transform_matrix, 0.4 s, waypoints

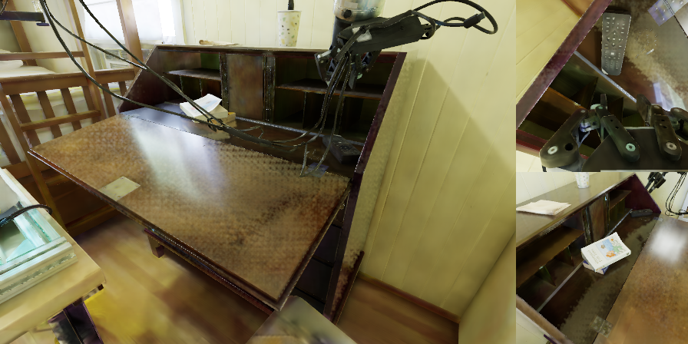R 623 -497 183, 47 18 -87, -65 73 -20, 48. Camera -9 -693 285, 72 50 -47, 57 -82 1
matrix: -0.600 -0.649 0.468 0.623 -0.654 0.735 0.180 -0.497 -0.461 -0.198 -0.865 0.183; gripper: 0.048

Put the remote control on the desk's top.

matrix: -0.613 -0.618 0.492 0.654 -0.637 0.755 0.154 -0.499 -0.467 -0.219 -0.857 0.045; gripper: 0.076
